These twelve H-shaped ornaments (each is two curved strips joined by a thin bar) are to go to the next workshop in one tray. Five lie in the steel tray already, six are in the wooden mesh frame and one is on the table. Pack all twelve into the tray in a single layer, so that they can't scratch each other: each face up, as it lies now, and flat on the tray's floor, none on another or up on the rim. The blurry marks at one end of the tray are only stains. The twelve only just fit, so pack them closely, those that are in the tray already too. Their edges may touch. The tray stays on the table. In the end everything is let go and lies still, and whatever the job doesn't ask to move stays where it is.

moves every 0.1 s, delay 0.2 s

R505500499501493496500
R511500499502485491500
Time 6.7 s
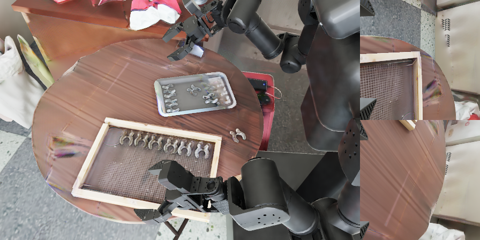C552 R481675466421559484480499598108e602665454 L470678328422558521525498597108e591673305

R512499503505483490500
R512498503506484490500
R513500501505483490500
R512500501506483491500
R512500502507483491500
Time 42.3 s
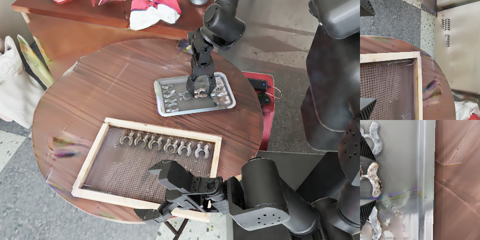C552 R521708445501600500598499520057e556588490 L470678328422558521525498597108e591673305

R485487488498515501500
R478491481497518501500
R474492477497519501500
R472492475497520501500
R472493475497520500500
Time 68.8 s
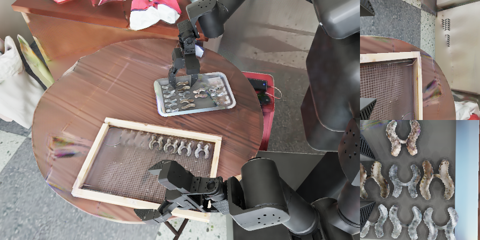C552 R502709456499600504402500481060e573613497 L470678328422558521525498597108e591673305

hold
R500488500
R500476500
R496477492500496500500
R493484484499491500500
R490489474499487501500
R488490472500486501500
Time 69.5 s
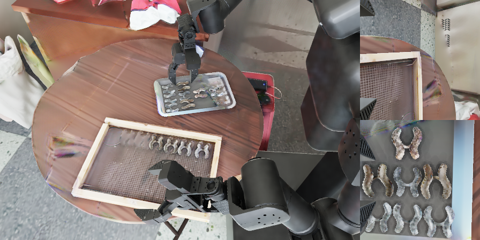C552 R502703455500600504403501477060e572611498 L470678328422558521525498597108e591673305

R489491468499485500500
R488491469499485500500
R488492469500485500500
R488493468500485500500
R488495468499485500500
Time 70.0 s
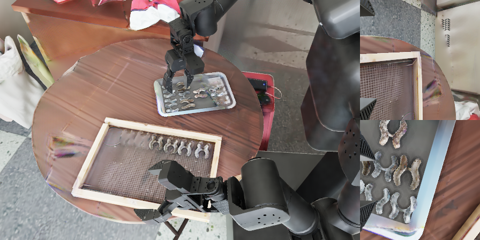C552 R497698440499600503412500453060e564613493 L470678328422558521525498597108e591673305

R488495469499485500500e481507483
R489496469500485500500e480507482
R488497467500485500500
R488498468500485500500
R488498469500485500500
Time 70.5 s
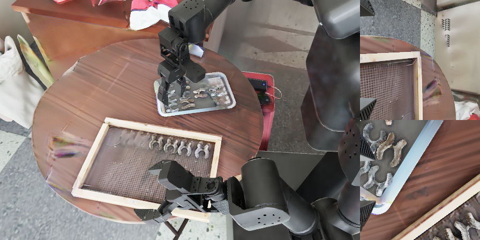C552 R492696422499600502430501428060e553615484 L470678328422558521525498597108e591673305

R488499469500485500500
R488500468500485500500
R488501469500485500500
R488502469500485500500
R488503469500485500500
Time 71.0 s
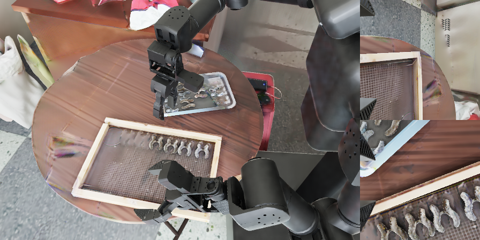C552 R486697406499600501453500412060e543616471 L470678328422558521525498597108e591673305

R489503470500486500500
R492502481500492500500
R493502485500493500500
R493503485500492500500
R494502485500493500500
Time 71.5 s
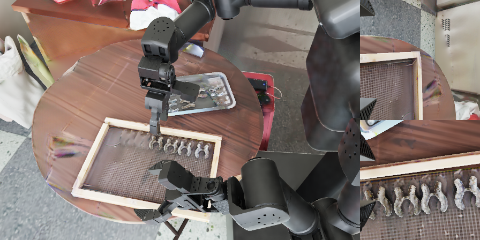C552 R482698394499600500472500404060e535616458 L470678328422558521525498597108e591673305

R495502489500495500500
R495502491500496500500
R496501491500496500500
R497500494
R498501495500497500500
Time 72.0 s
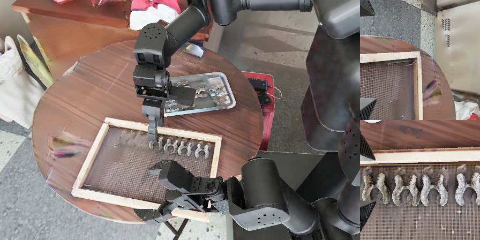C552 R480700388500600500482500402060e532615450 L470678328422558521525498597108e591673305

R498502494500496500500
R497501494
R497501495500498500500
R498502496
R499501498
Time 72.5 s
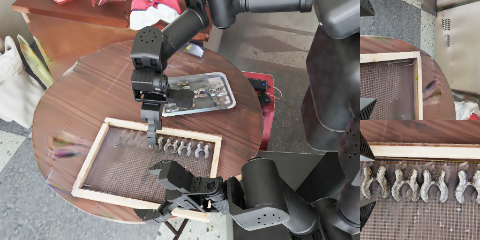C552 R479701386500600500487500401060e531615446 L470678328422558521525498597108e591673305

hold
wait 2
R500503500501499500508
R500506500501498500508
R501507499500498500507
R501507499500498500500
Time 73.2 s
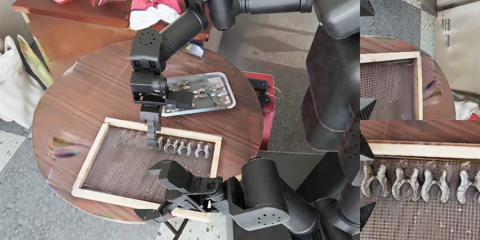C552 R479702385500600500488500401063e531615444 L470678328422558521525498597108e591673305

R501508499
R501508499500498500500
R502509500
R502508500500498500500
R502508499
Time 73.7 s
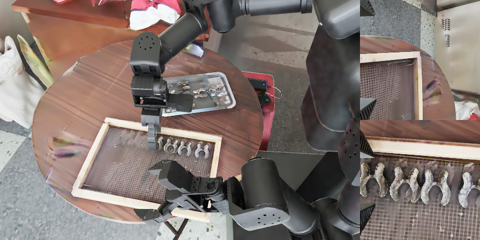C552 R478705385499600500492500400068e530616442 L470678328422558521525498597108e591673305

R501508498
R501508498
R501508498
R501505499
R501502499
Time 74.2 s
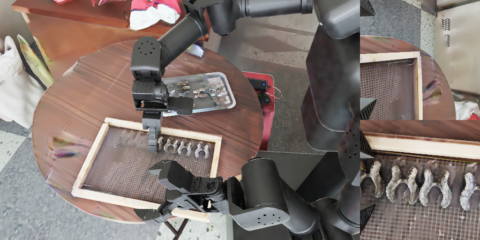C552 R479709384499600500493500400068e531617440 L470678328422558521525498597108e591673305

hold
hold
hold
hold
R501501500500500500478
R501501500500500500478
